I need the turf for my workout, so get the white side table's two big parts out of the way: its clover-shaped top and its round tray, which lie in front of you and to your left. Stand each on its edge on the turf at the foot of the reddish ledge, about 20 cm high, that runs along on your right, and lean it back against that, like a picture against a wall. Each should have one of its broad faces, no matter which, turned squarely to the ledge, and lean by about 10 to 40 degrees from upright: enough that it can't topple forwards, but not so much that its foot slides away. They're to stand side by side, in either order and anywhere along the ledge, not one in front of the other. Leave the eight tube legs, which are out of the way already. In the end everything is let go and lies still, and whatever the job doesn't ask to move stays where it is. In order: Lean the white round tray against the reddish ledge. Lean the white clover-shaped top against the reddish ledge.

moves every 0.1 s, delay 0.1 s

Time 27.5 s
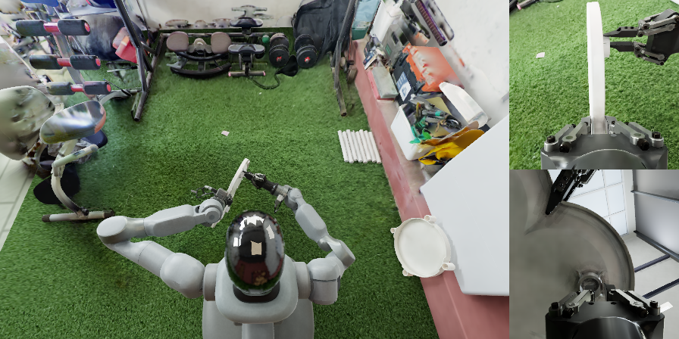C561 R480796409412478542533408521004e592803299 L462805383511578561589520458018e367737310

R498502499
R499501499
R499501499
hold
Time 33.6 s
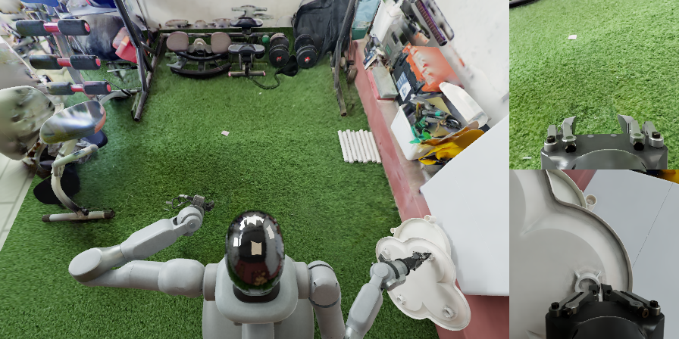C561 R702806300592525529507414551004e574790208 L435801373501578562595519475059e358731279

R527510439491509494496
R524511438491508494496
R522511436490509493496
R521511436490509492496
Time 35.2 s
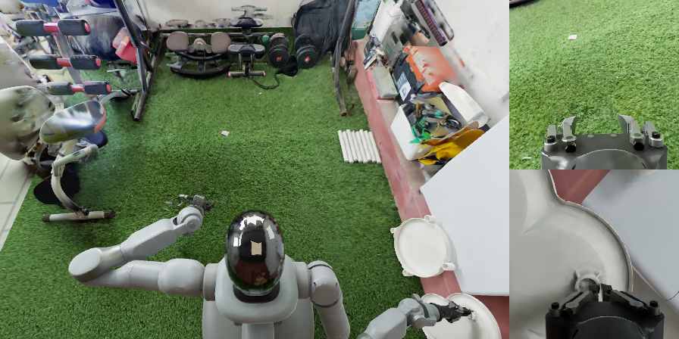C561 R737824248598518501512430570004e582789211 L435801373501578562595519475059e358731279

R501499503
R501500502
R501499503
R501499504
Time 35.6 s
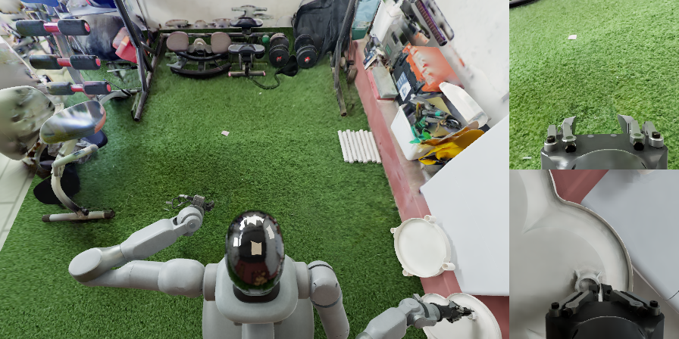C561 R737824248598518500513430570004e582790212 L435801373501578562595519475059e358731279

R501499504
R500499502
hold
hold
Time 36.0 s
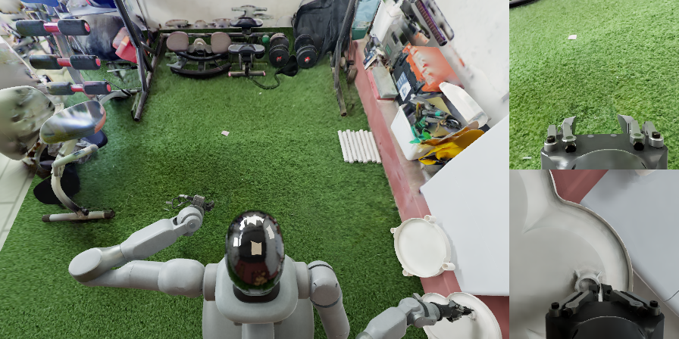C561 R737824249598518501512430570004e582790212 L435801373501578562595519475059e358731279

hold
R503501501498499500495
R505503501497498500495
R507504500497498500495
R505503499
R502505499
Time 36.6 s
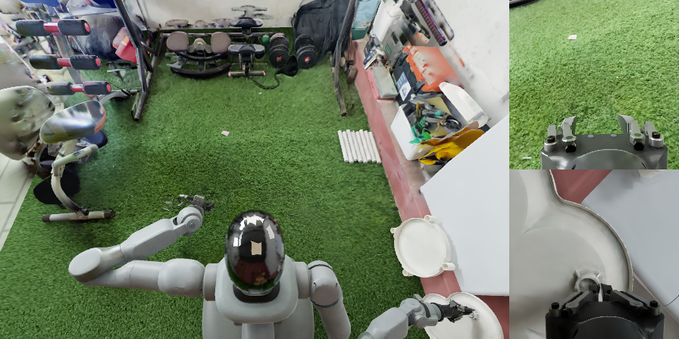C561 R739825249598517502510432573004e584790212 L435801373501578562595519475059e358731279

R501507500
R500507500
R500506500e498507506
R501507500e498507507
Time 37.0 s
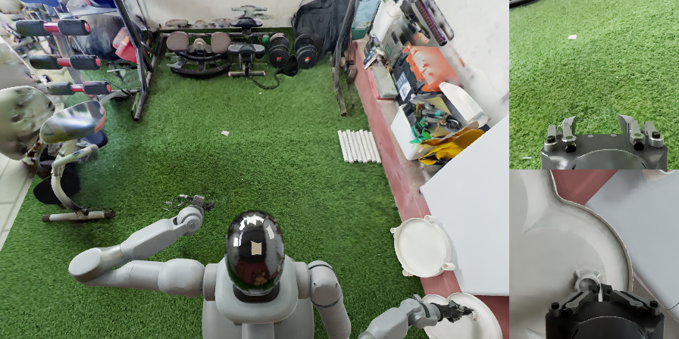C561 R739827250598517503510433574004e584790213 L435801373501578562595519475059e358731279

R500507497
R500508495
R499510495
R499511495
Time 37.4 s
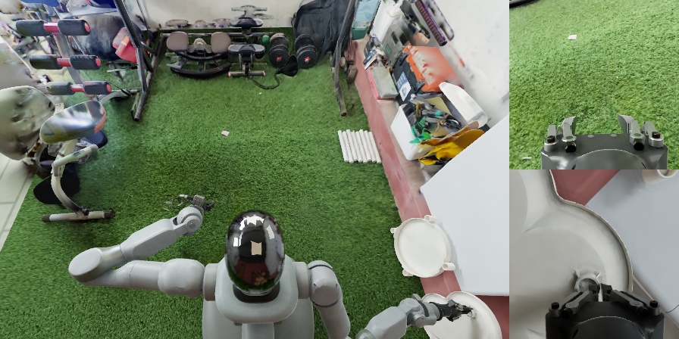C561 R740827250599516503509432573004e584792215 L435801373501578562595519475059e358731279

R499513496
R498515496
R500500500500500500495
hold
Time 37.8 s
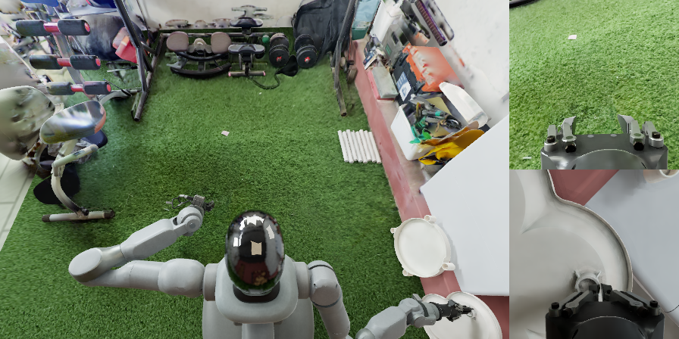C561 R740828250599515503508432573004e584792215 L435801373501578562595519475059e358731279

hold
hold
R503502500
R506502500500500502495
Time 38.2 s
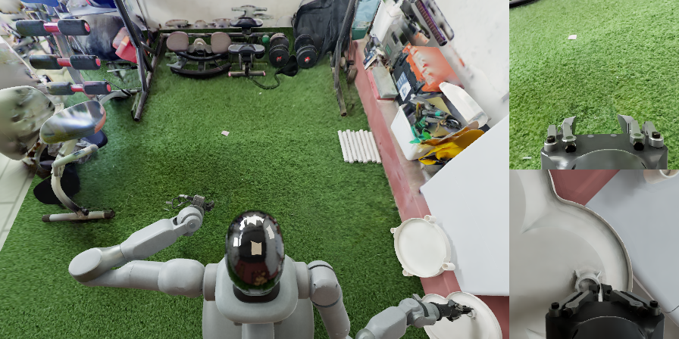C561 R740828250599515503508432573004e585792215 L435801373501578562595519475059e358731279

R508502500
R508502499500500503495
R505502498
R503501498500501501520
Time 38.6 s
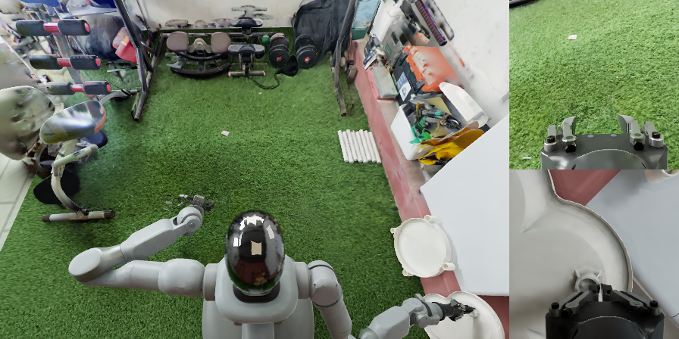C561 R743828251598518504510433573004e587791216 L435801373501578562595519475059e358731279

R501501498500501500520
R500502499500500500517
R500504498500500501506
R500504497
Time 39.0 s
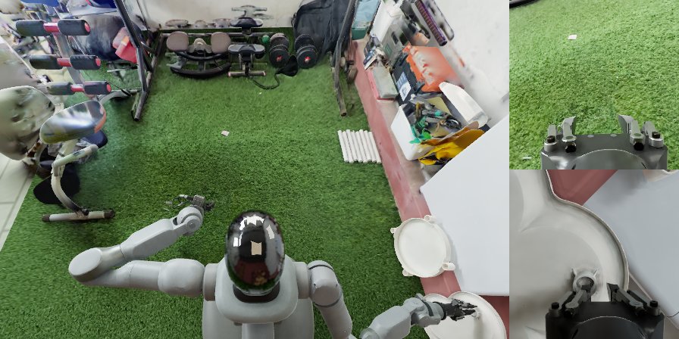C561 R743828251598518504509433573023e587791216 L435801373501578562595519475059e358731279

R500502498
R500501499
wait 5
R492499499
R485497499
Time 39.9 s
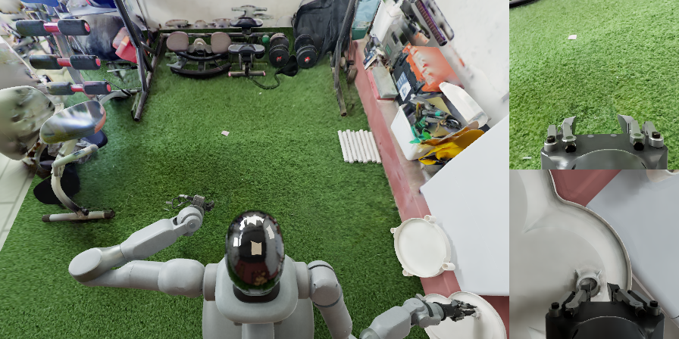C561 R742828250598519503510433573023e585791215 L435801373501578562595519475059e358731279

R472495498
R462493499
R452493499
R447492500
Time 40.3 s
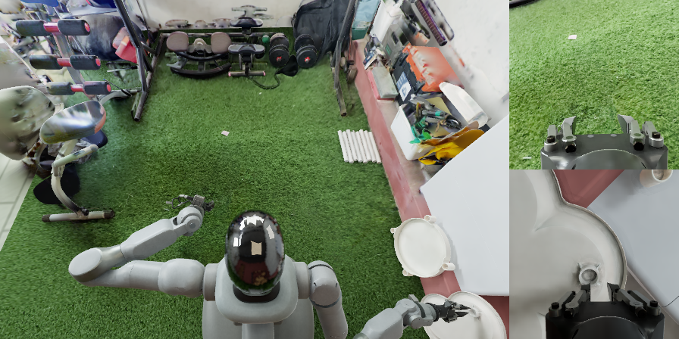C561 R729825249598518503511433573023e576790209 L435801373501578562595519475059e358731279

R458494500
R470496501
R485498501e492493492
R493501501e499495495
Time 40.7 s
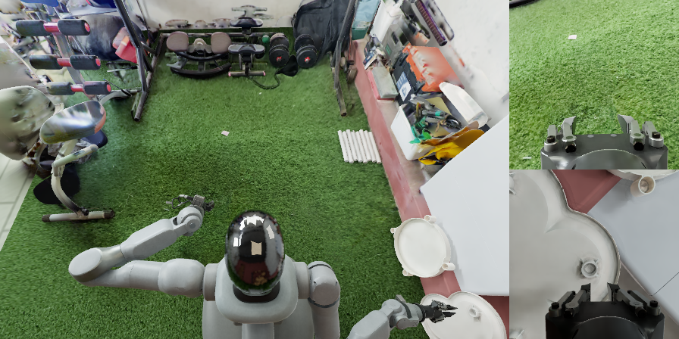C561 R717823249598519503511433573023e566788204 L435801373501578562595519475059e358731279

R498501503
R499500504
R500499503
R500500503
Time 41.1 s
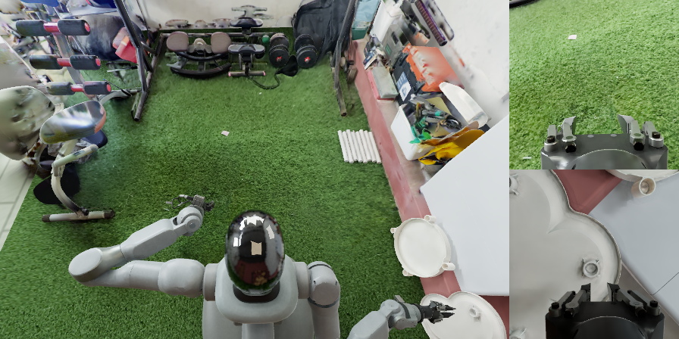C561 R716823249598519503511433573023e565787203 L435801373501578562595519475059e358731279

R499500502
hold
hold
hold
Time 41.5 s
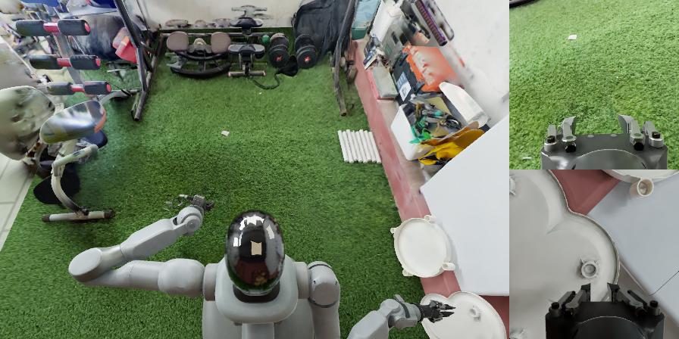C561 R716823249598519503510433573023e565787203 L435801373501578562595519475059e358731279

hold
hold
hold
hold
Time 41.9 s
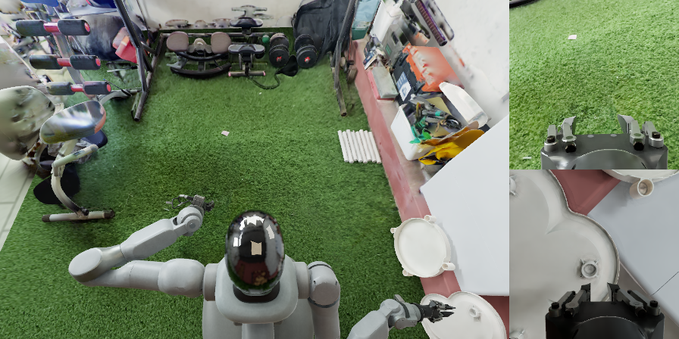C561 R716823249598519503510433573023e565787203 L435801373501578562595519475059e358731279

hold
hold
hold
hold
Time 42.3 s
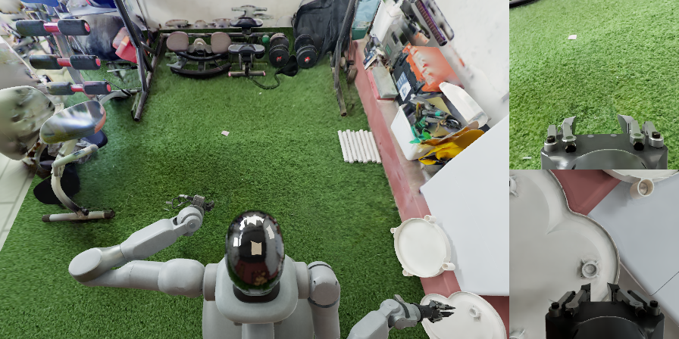C561 R716823249598519503510433573023e565787203 L435801373501578562595519475059e358731279

hold
hold
hold
hold
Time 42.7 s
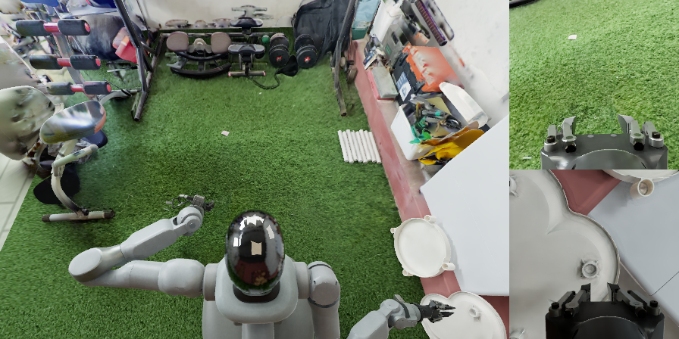C561 R716823249598519503510433573023e565787203 L435801373501578562595519475059e358731279

done
